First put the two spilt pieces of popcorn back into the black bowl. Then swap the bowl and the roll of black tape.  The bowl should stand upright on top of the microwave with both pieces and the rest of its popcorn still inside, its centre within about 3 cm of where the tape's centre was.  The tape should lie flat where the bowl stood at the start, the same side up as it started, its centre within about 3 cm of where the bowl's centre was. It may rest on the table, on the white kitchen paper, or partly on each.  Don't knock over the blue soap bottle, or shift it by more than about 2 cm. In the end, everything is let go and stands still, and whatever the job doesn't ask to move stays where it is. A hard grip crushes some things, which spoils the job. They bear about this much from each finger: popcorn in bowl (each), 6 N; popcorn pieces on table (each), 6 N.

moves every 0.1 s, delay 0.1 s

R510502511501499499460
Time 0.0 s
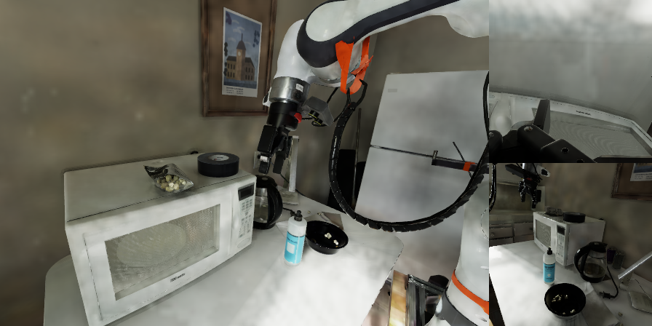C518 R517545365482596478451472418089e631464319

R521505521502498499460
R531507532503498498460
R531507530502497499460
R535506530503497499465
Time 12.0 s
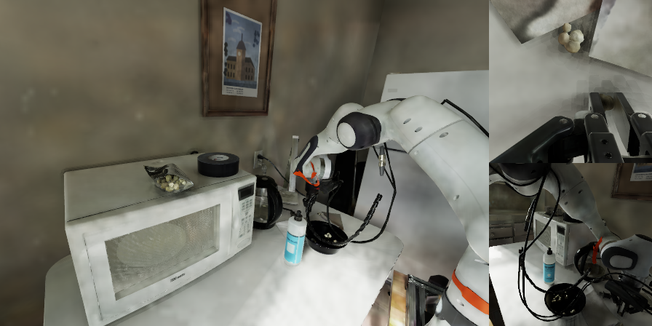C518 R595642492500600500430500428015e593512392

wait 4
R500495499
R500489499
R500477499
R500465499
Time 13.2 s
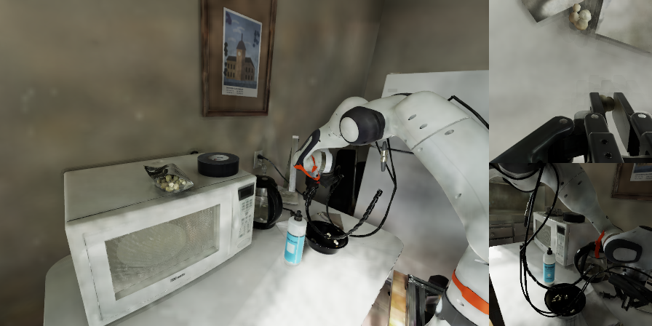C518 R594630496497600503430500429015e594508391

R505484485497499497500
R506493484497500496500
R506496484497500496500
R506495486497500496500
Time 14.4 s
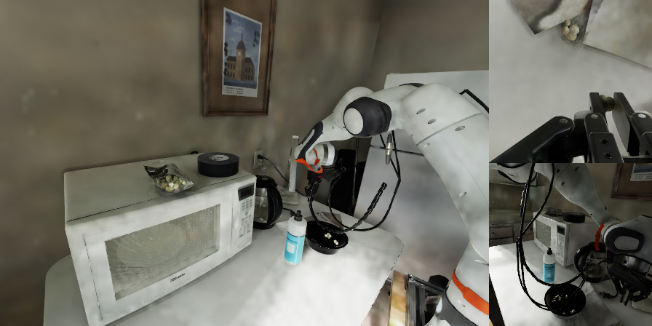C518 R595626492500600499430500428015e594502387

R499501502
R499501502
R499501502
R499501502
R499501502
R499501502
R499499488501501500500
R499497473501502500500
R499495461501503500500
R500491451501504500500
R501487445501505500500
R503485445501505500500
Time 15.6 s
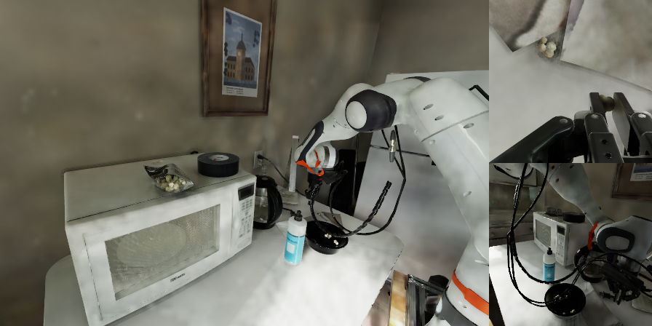C518 R594627484501600499428500430015e593498383

R503486443501505501500
R504487442502505501500
R504488444502505501500
R504490443502505500500
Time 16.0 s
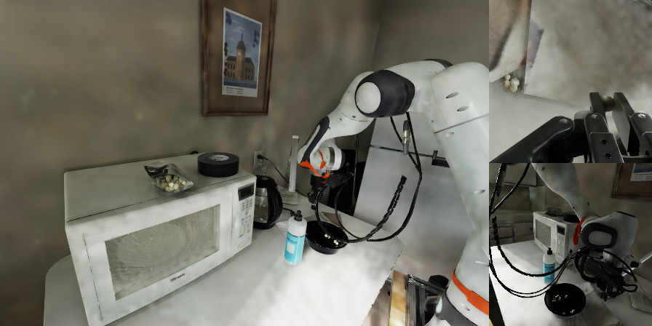C518 R593625469501600498425499434015e593489375

R503491443502505501500
R503492446502505501500
R503493446502505501500
R504493446502505501500
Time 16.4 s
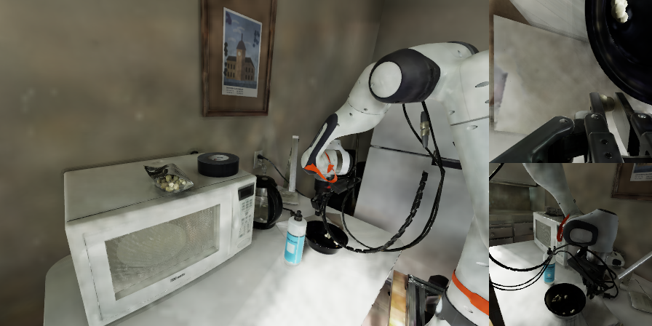C518 R593624454501600498422499437015e595481367

R503494448502505501500
R503502450502505501500
R502509454502505501500
R503513459502505501500
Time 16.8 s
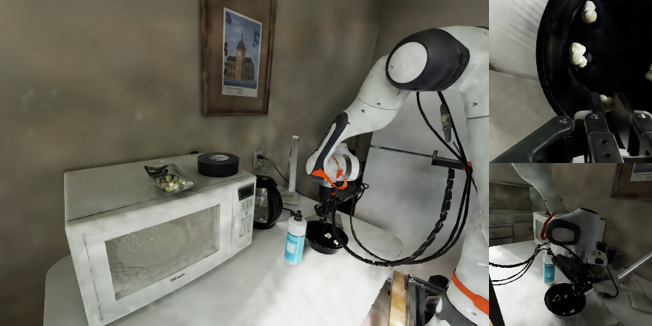C518 R592625440501600498420499441015e597476361

R503510472503504501500
R501513484503503502500
R498514493503502502500
R498516498502502502500
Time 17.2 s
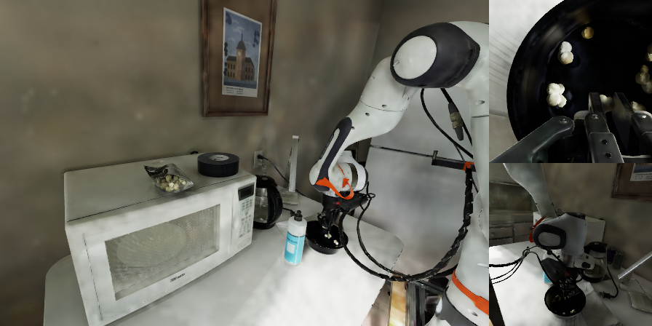C518 R593630431502600498418500443015e597475359

R501517502
R504517504
R505516506
R505514507
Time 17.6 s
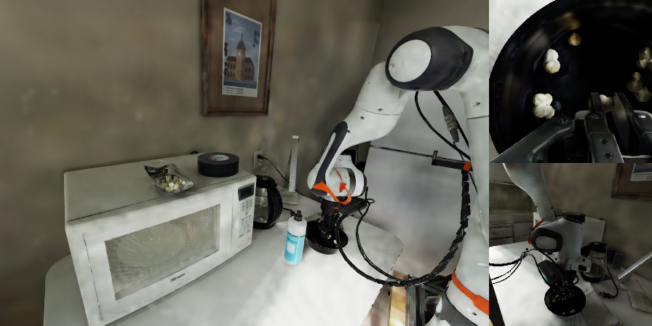C518 R592634429501600498417500444015e595477361

R504513508
R503513508
R502512509502499502500
R502509509
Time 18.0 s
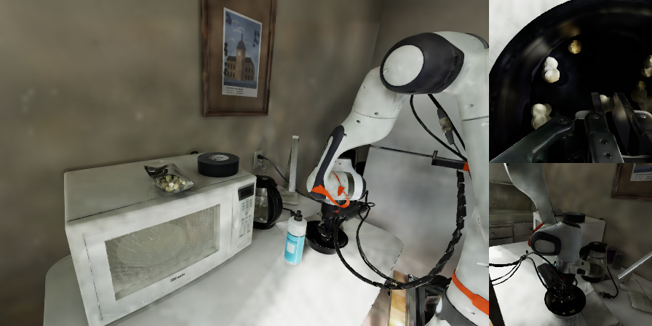C518 R592637428501600498417500444015e594478363

R502506510
R503504510502499501510
R502503510503499501510
R502503509502499501508
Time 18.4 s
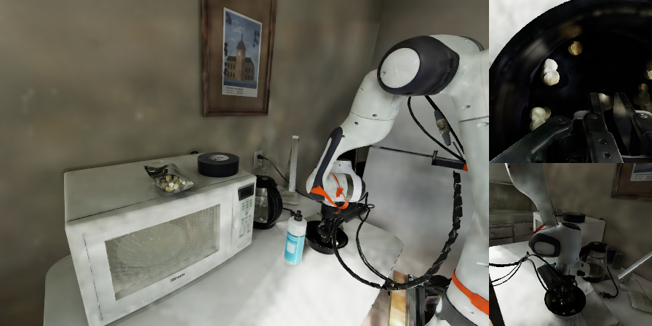C518 R592638428501600498417499444022e594479364

R502503507
R502502505
R501501503
hold
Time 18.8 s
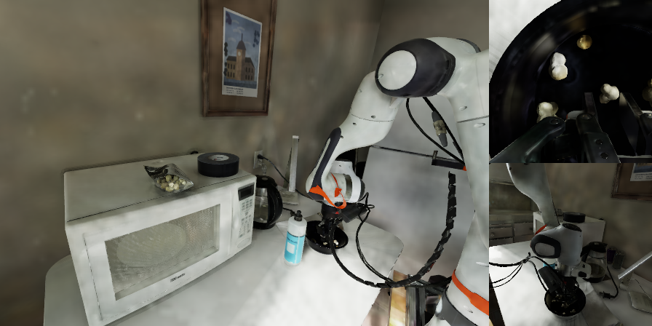C518 R593639430500600499417500444025e594480365

hold
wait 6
R500478501
R501457503
R504447518500502500507
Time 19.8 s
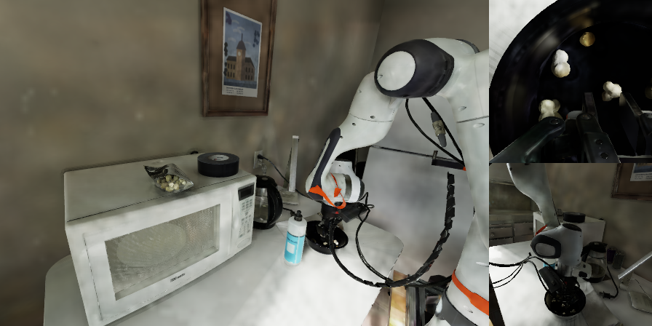C518 R593638431500600500418501443025e594480365

R505443528499505501507
R507458536498506501506
R510474540498507500500
R512489540498506499500
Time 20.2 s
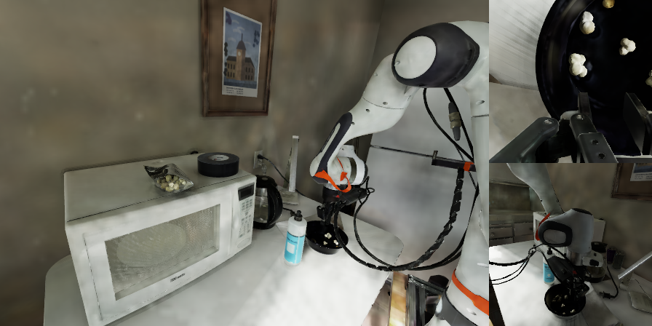C518 R594624441498600502417500445033e599475360

R514500542497506497500
R515507545497506497500
R513510546497506497500
R512513547497506498500
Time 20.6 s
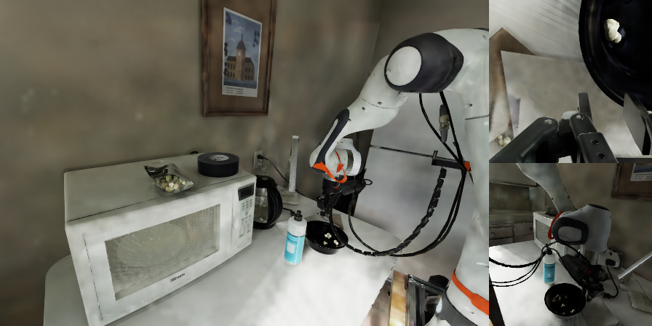C518 R598621453499600502414500449033e598478364

R511515548497506498500
R510515546497505499500
R511517547497505499500
R511518547498505499500
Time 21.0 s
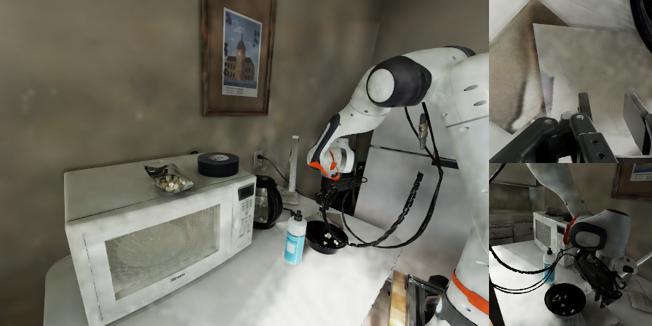C518 R603623466500600502411501454033e596485373

R510518544498505500500
R507515533498503500500
R506513528497503500500
R504511524497502500500
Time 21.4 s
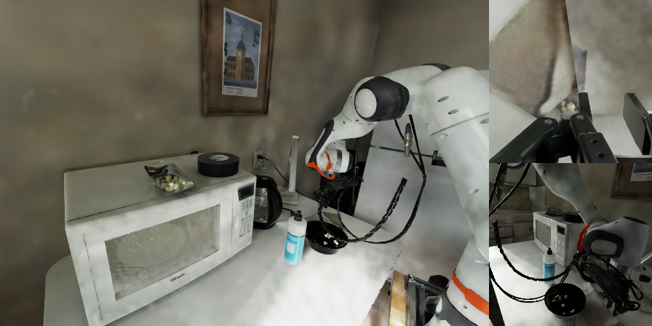C518 R606627477500600502409501458033e595492380

R503509522498502500500
R503508520498503500500
R502507516498503500500
R502506513497503500500
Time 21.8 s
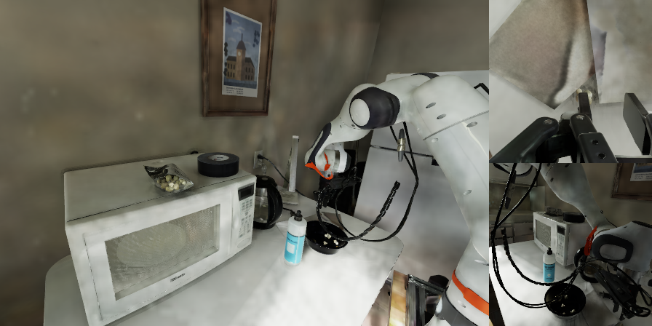C518 R608629484500600502409501459033e596498385

R501506512497502500500
R501505511498503500500
R501505511498503500500
R501505508498503500500
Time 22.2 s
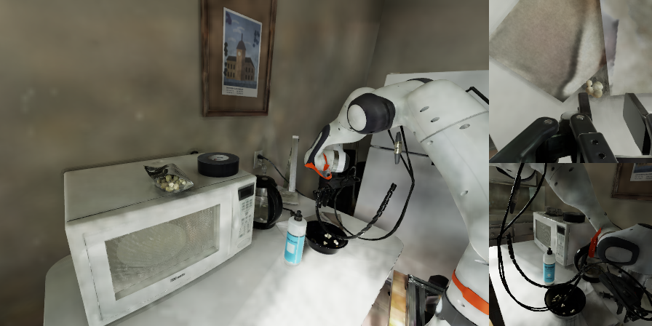C518 R609630487500600502409501459033e596500387

R500504505498503500500
R500503503498503500500
R499502501497503500500
R499501500497503500500
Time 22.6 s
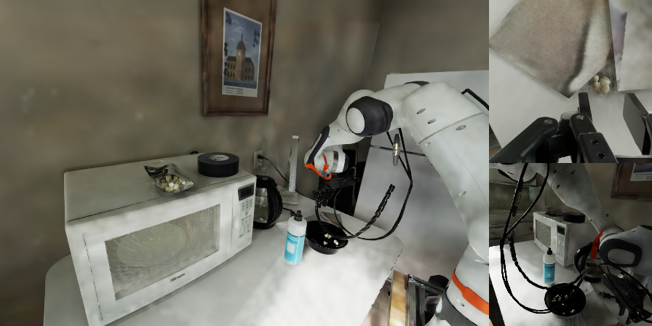C518 R610631489500600502409501459033e596502388

R499501500498503500500
R499501500498503500500
hold
hold
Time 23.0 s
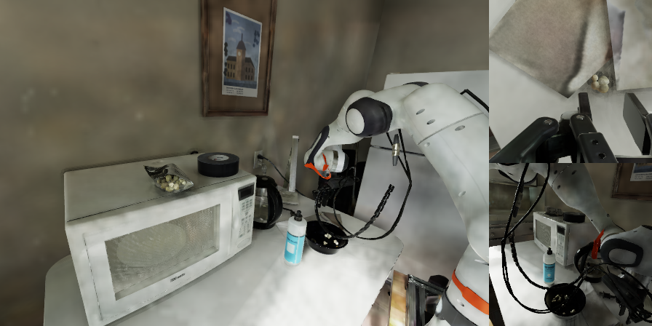C518 R609631489500600501408500461033e596502388

hold
hold
hold
hold
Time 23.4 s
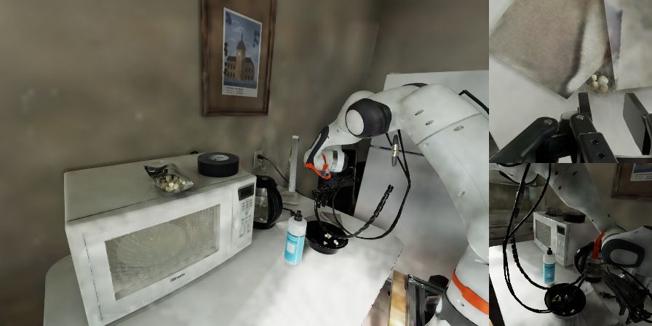C518 R609632489500600500407500462033e596503389

hold
R500510500500500499494
R498522501500500499494
R499528502
R500530503
R501525505
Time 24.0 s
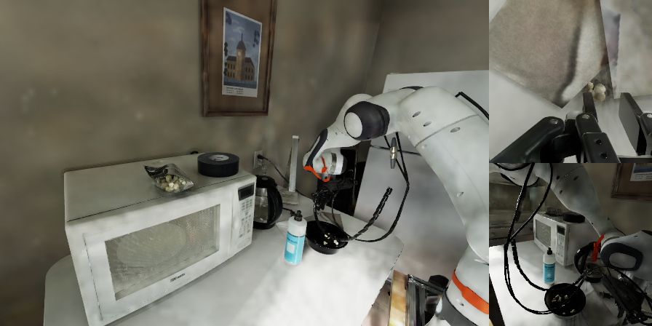C518 R608636488500600498408499462026e596505390

R501519506
R501510507
R500504507
R500501506503500501491
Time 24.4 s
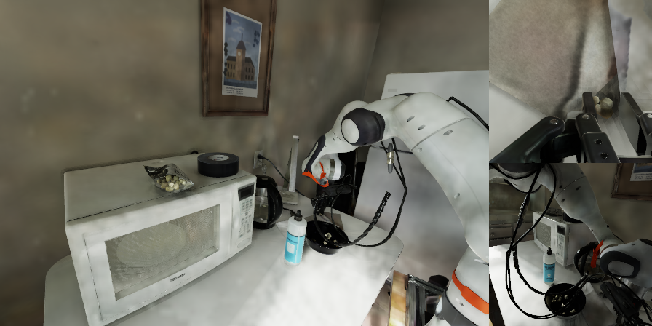C518 R609642488501600498408500462026e596509392

R499500505503500501491
R499500504502500501492
R499500503
hold
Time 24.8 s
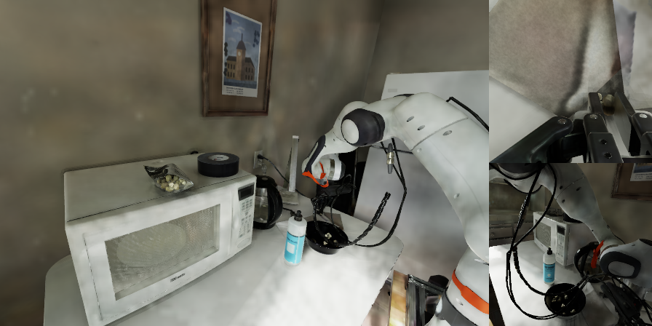C518 R609642489501600499408500462017e596509392

hold
hold
hold
hold
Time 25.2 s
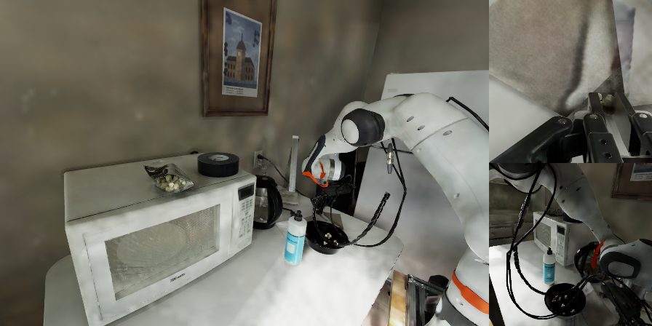C518 R609642489500600500407500463017e596509392

hold
R500495500
R500490500
R500478500
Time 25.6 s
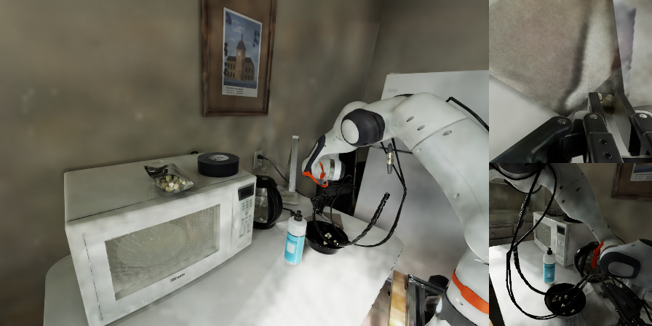C518 R609642489500600500408500462017e596509392

R501466499
R501453497
R502444494
R502454490
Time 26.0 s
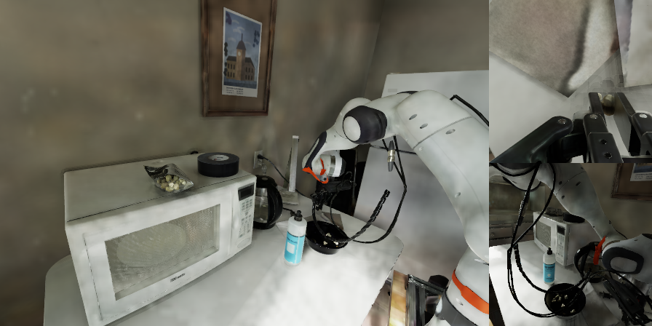C518 R608636492499600502407500462017e597507391

R503468486497500498500
R504483483497500497500
R505493482497500497500
R505496483497500496500
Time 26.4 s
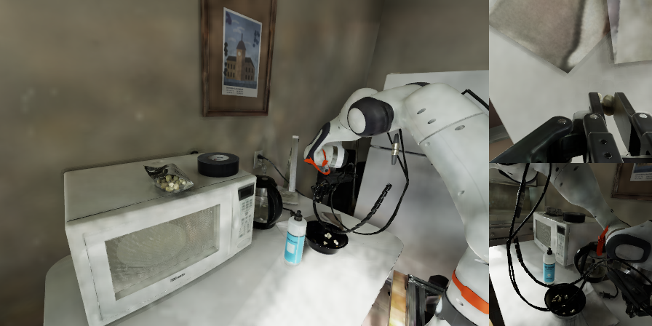C518 R607627493497600503408498462017e598502389

R505495485497500496500
R503493488498500497500
R501493491
R500494495
